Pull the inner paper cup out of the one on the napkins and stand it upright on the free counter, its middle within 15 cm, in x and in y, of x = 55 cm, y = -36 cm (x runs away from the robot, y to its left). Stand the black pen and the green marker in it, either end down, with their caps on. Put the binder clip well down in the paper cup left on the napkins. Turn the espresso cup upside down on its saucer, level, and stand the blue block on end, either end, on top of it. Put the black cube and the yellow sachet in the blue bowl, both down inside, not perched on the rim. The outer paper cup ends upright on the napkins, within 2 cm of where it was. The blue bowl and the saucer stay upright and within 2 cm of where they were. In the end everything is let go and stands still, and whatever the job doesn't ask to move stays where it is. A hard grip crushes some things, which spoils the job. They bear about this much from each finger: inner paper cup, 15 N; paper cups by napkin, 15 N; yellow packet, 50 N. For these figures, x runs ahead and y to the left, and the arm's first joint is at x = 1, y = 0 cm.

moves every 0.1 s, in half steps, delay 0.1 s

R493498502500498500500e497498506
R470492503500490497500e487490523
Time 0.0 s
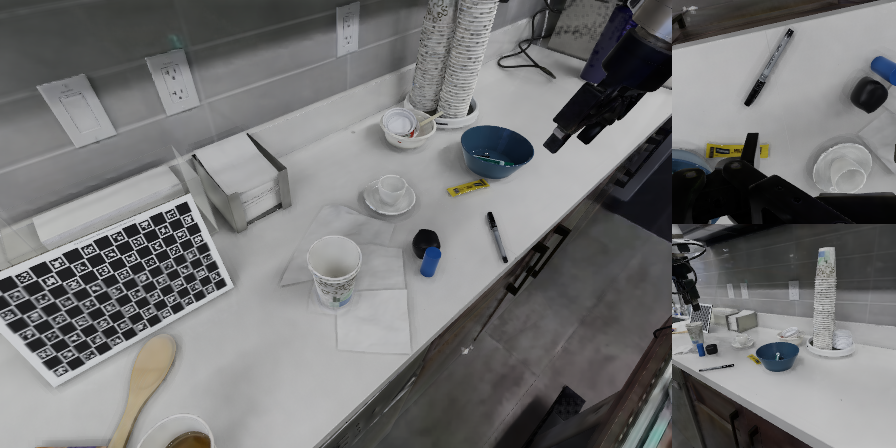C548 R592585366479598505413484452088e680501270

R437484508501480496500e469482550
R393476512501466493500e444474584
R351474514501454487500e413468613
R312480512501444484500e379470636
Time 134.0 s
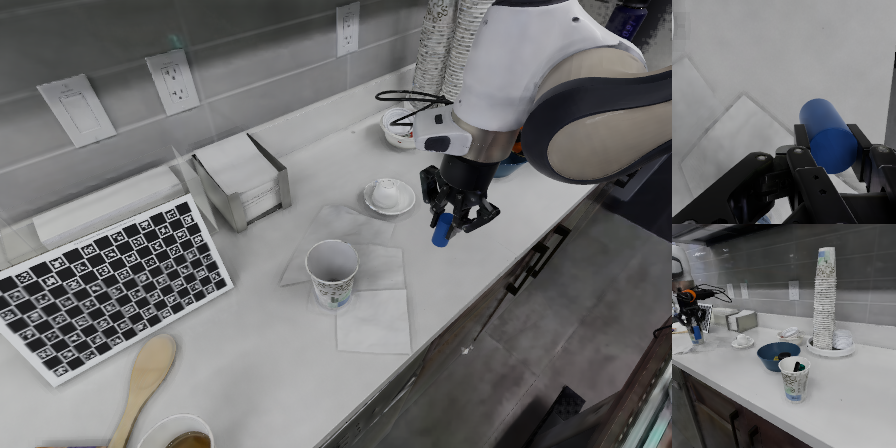C548 R549617350499600501562502422030e646498299

R494494497
R493494499
R492496500
R492500500
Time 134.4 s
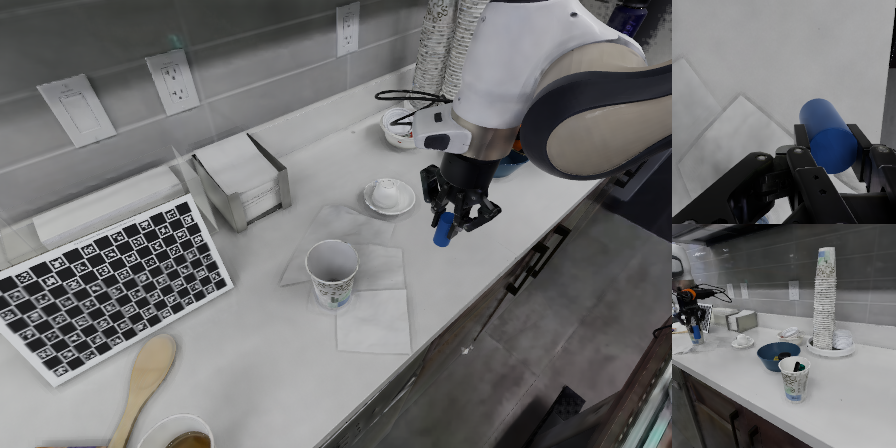C548 R549615350500600500562500421030e645498299

R493504499
R496506499
R496504499
hold
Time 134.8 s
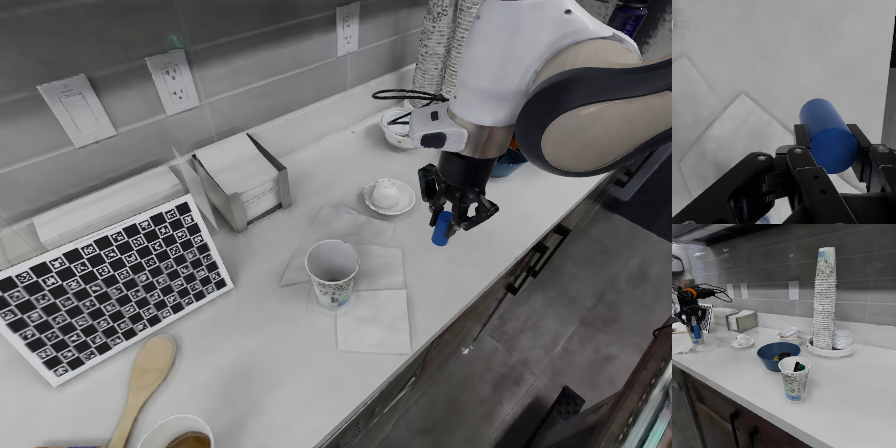C548 R548616350500600500562499421030e645499300

hold
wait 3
R495498509e496502504
R479494538e477508517
R456490579e453518538
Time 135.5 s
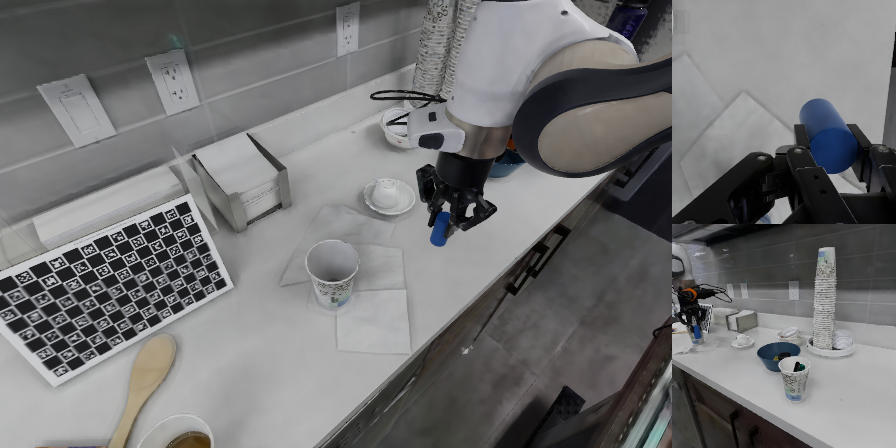C548 R547615351500600500562500421030e643499301

R438490630e424534564
R426496673e401552586
R423506700e390568605
R430518708e390582614
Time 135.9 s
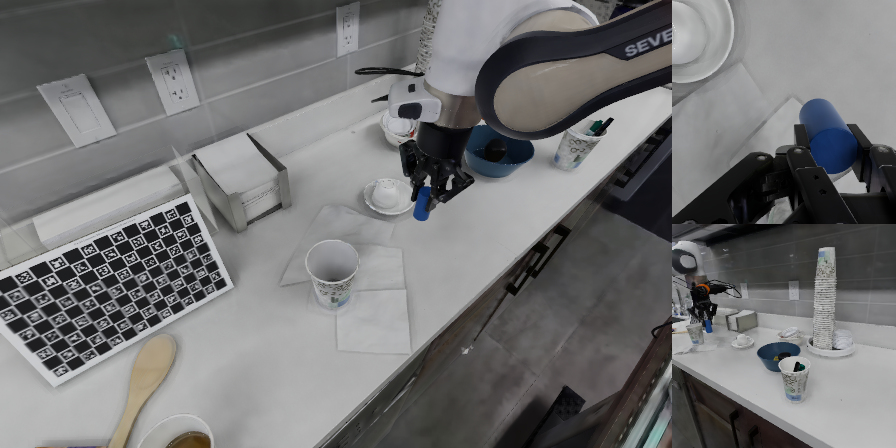C548 R540612366499600500562501421030e637502307

R442526697e400588612
R454528668e418584598
R467524624e440568573
R477514574e463546545
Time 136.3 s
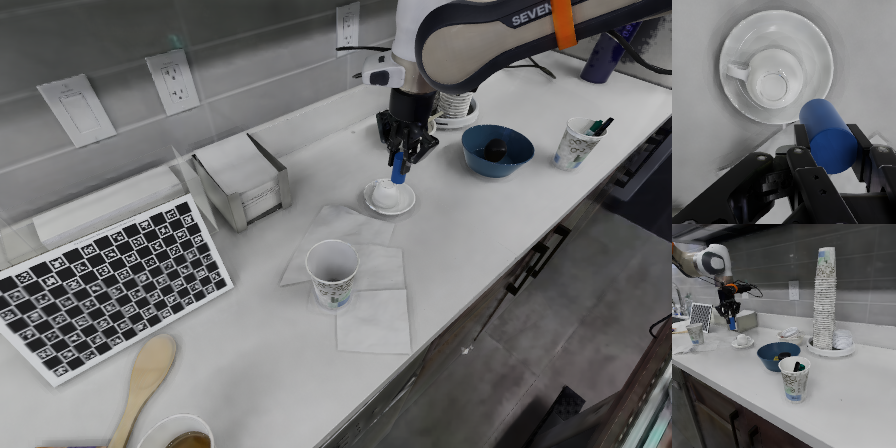C548 R533615395500600500561500421030e624512321

R484504536
R489498515
R495494509
R497496506
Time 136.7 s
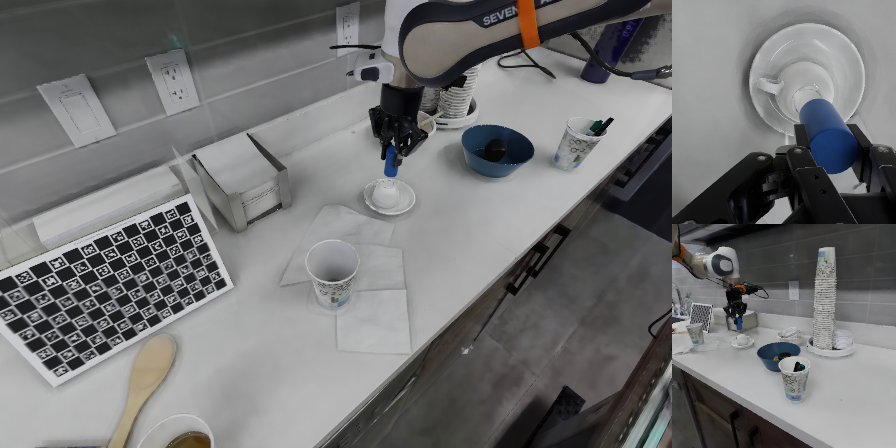C548 R531616398500600500562500421030e621516325

R500498506
R500502506
R502504504
R502504504
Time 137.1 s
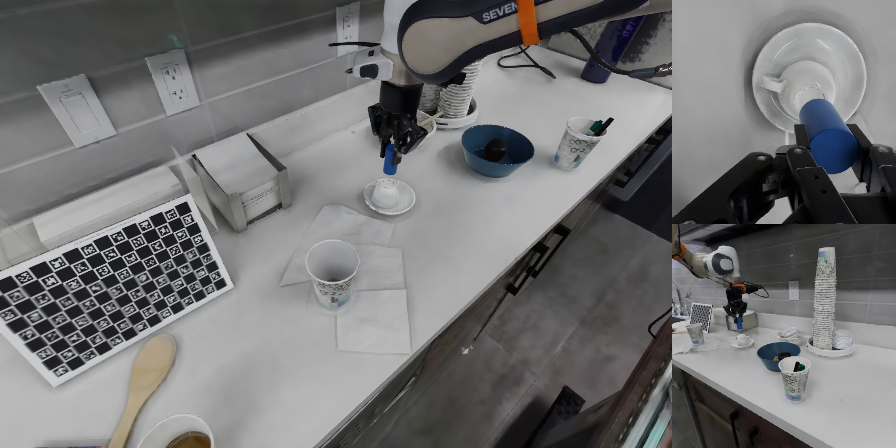C548 R531616399500600500562500421030e621517325

R503502503
hold
hold
hold
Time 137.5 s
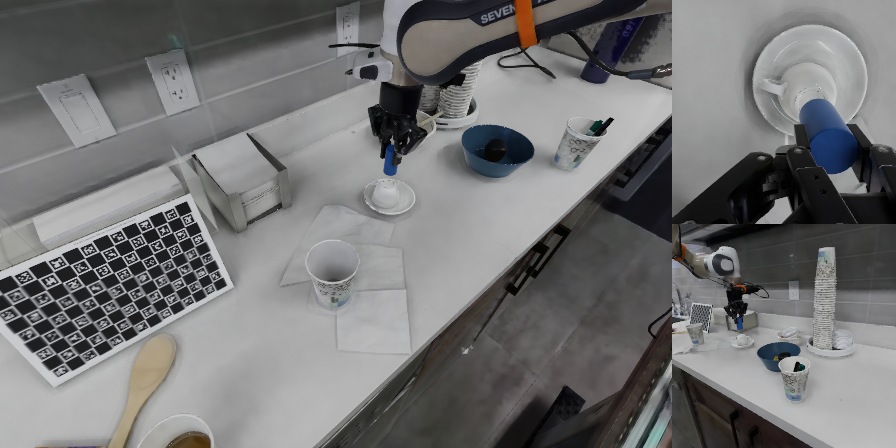C548 R531616399500600499562499421030e620517325

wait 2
R500512497
R498524496
R498532496
R498536496
R499532499
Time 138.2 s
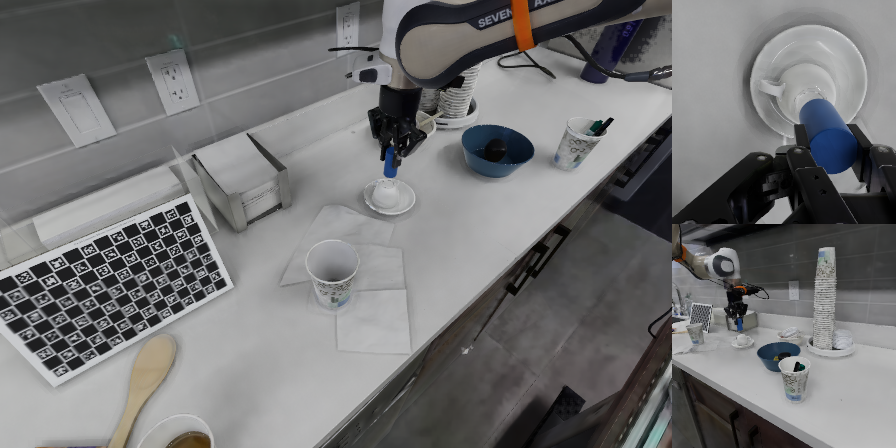C548 R531619399501600499562498422030e620518326

R499528499
R499526499
R499526499
R499526499
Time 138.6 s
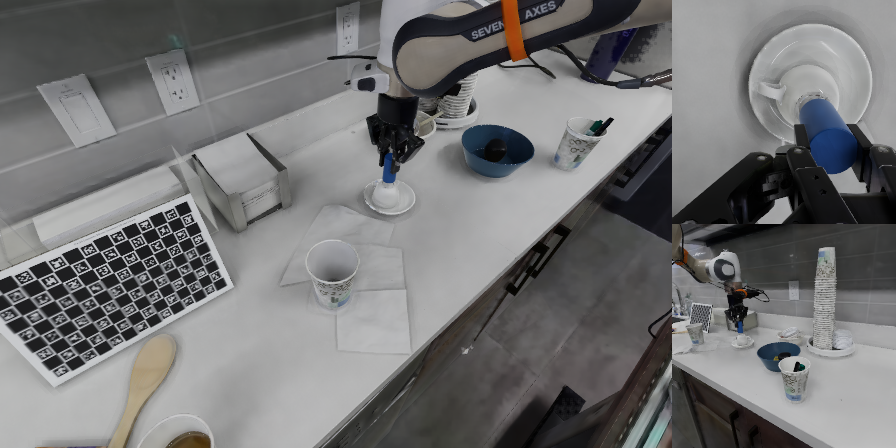C548 R531622399501600499562498422030e619519327

R501522499
R501516499
R501512499
R501508499
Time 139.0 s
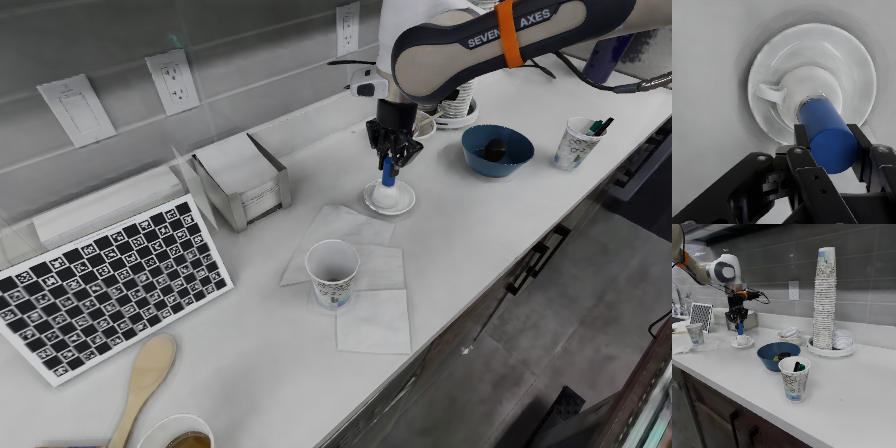C548 R531624399502600499562498422030e618519327

R501506499
R503506497
R503502497
R504500496
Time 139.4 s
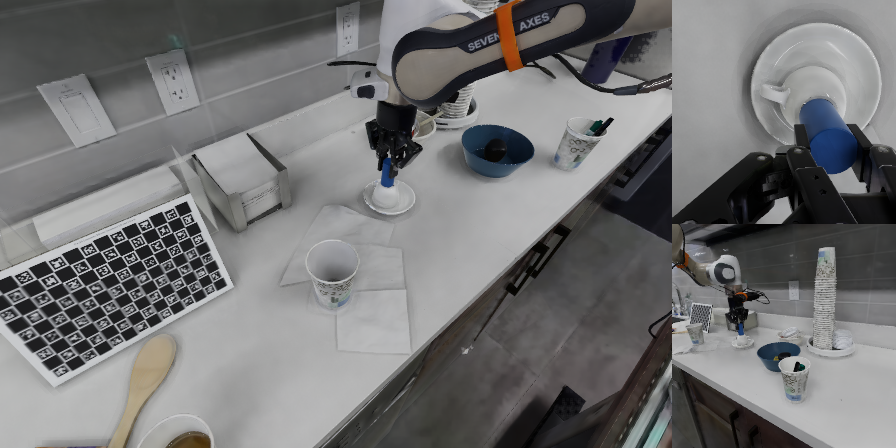C548 R530625399500600499562499422030e618519327

R504500496
R504500496
R504500496
R504500496
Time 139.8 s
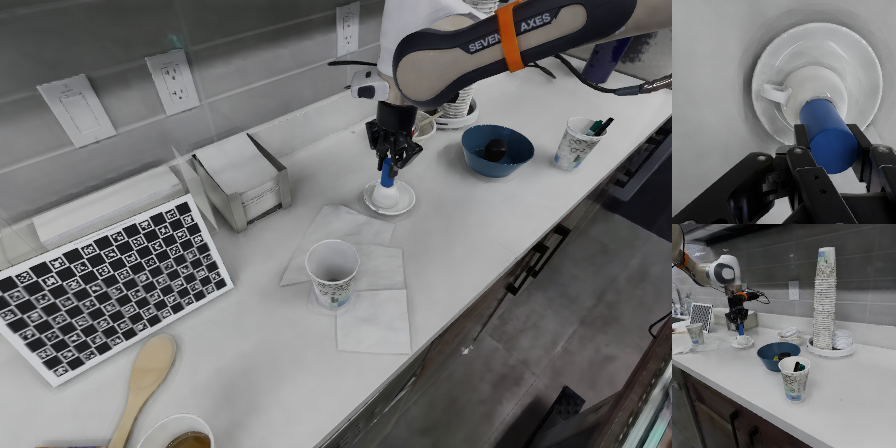C548 R530625399500600500562500422030e619519327

R504500496
R503500497
hold
hold
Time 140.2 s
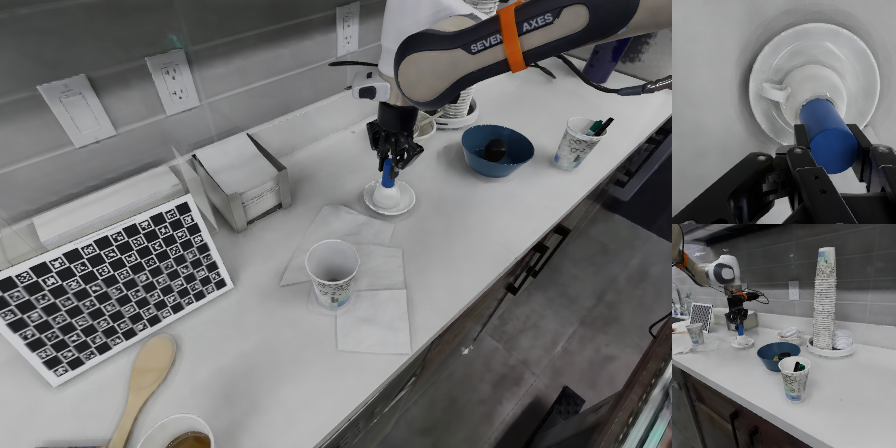C548 R531625399500600500562500422030e619519326

R500500500500500500525
R500500500500500500525
R500500500500500500525
R499498501500500500516
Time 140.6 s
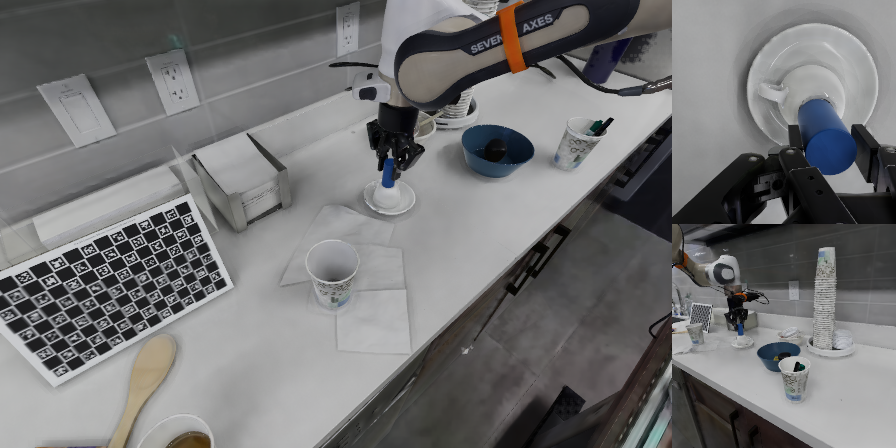C548 R531625398500600500562499422042e619519326

R497494503500500500507
R496494504
R496464504
R496434504
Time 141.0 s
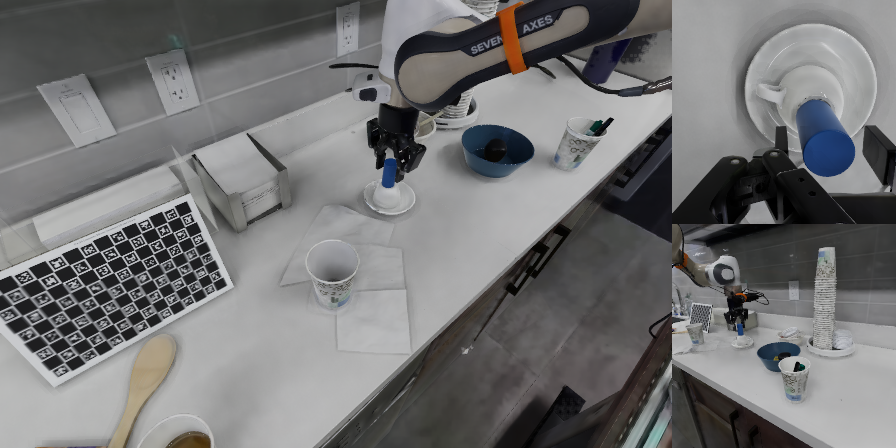C548 R531625398500600500562500422054e619518326

R500396497500500500534
R508370491499500499534
R525390469499500499531
R540418450499500499522
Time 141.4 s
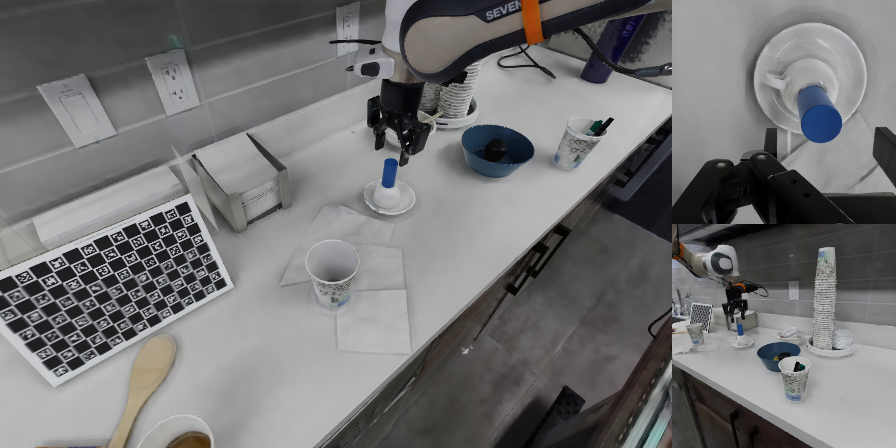C548 R531609398499600501562501422075e623514323

R553454435497500497513
R562478424497502497505
R568488418
R569488420
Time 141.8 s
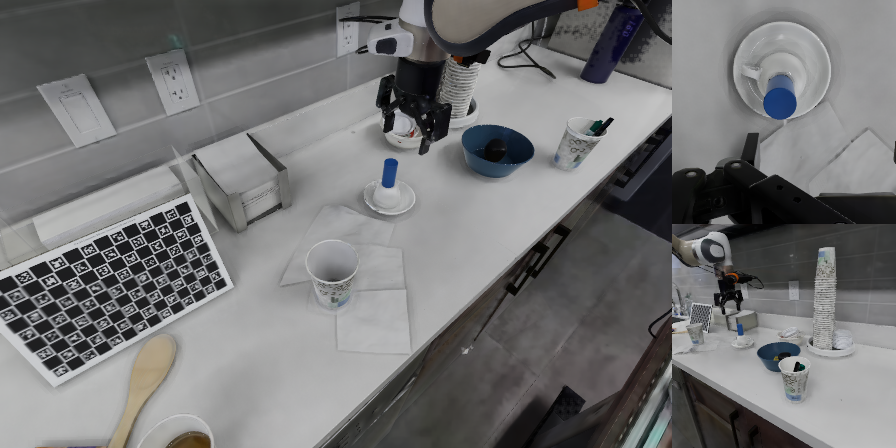C548 R537603391500600500562500422088e629509317

R566486420
R565484421
R564482420
R562482421
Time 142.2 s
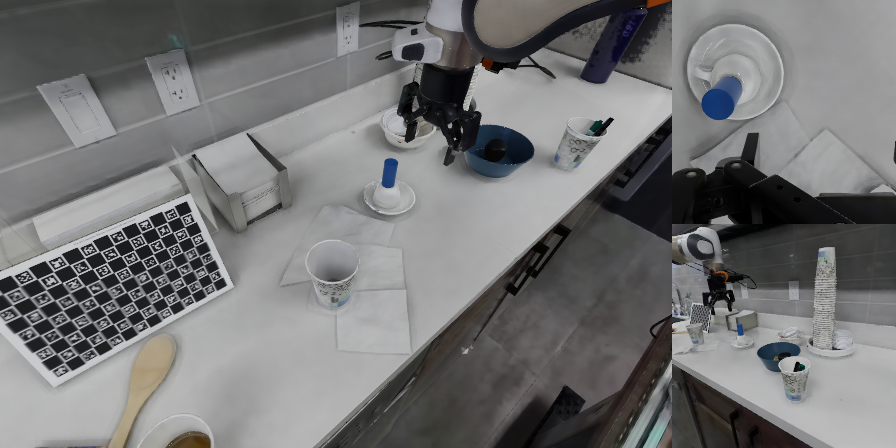C548 R545601381501600499562499422088e637503310

R562482421
R561482423
R558482423
R558482423
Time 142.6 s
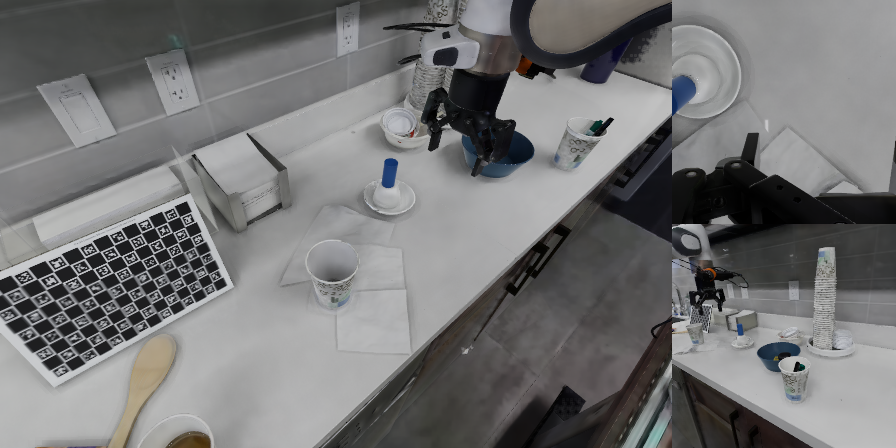C548 R554598371501600499562498421088e647499302

R557480425
R557480425
R558480426
R560480424
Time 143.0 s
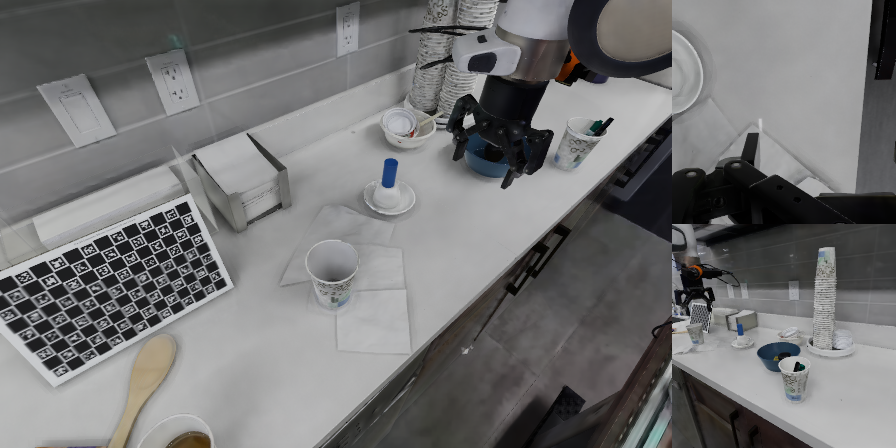C548 R563596359500600499562499421088e658497293

R556476429
R552474436
R545472444
R533478460
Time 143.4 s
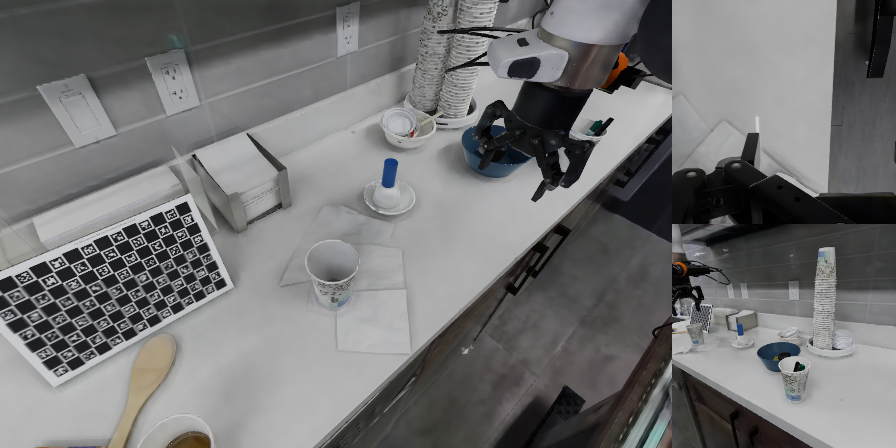C548 R570593350499600499562500421088e667497286

R525460469
R521440473
R513446479
R506458487
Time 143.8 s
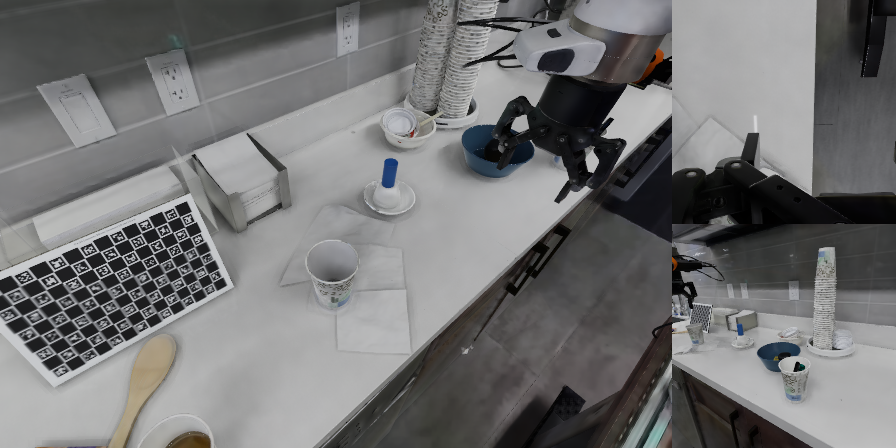C548 R574588347499600500562501421088e673497282

R500474492
R497486495
R496492499
R496496502
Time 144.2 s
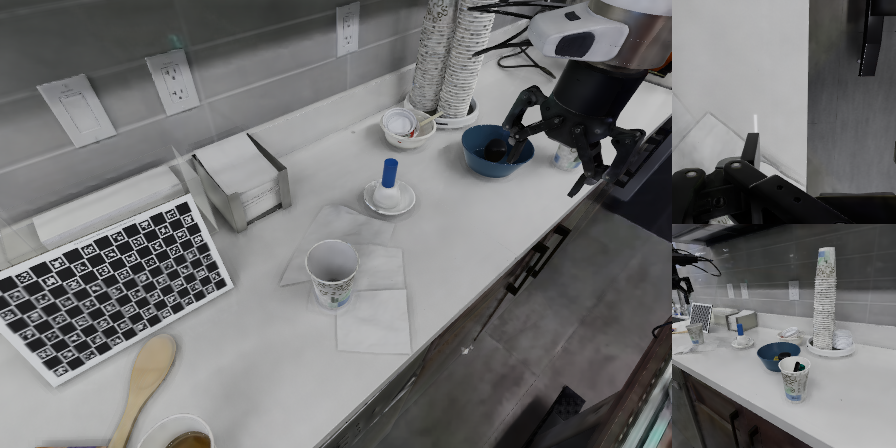C548 R574585345499600500562501421088e675498280

R497498506
R499502507
R499504507
R499504507
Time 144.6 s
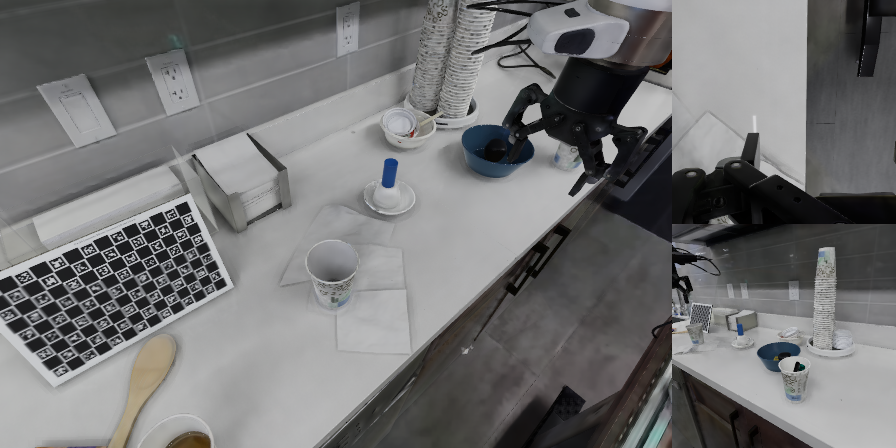C548 R574584345499600500562500421088e674498280

R499502504
hold
hold
hold
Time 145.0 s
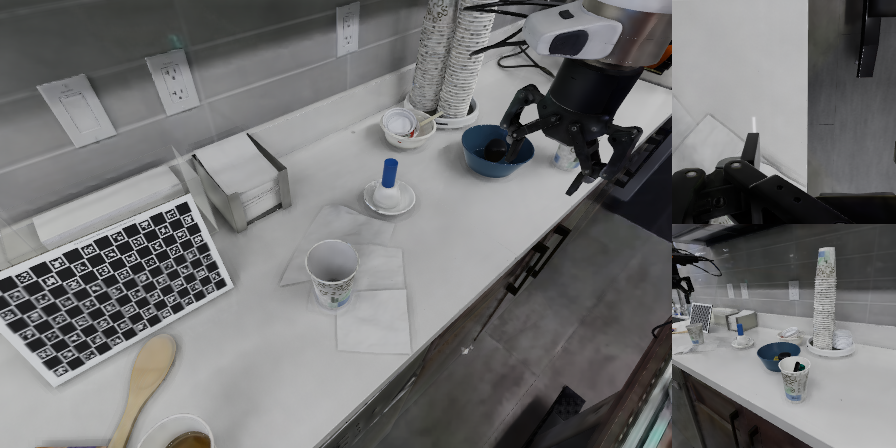C548 R573585346500600500561500421088e673498281

hold
hold
hold
hold
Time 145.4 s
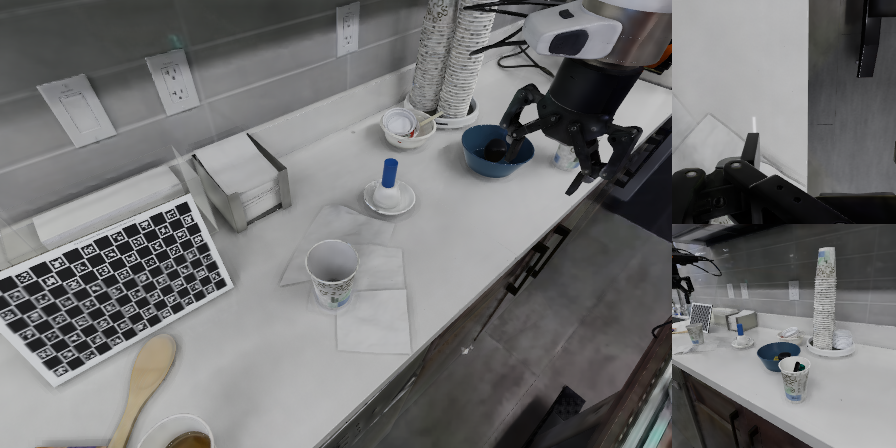C548 R573584346500600500561500421088e673498281

hold
hold
hold
hold
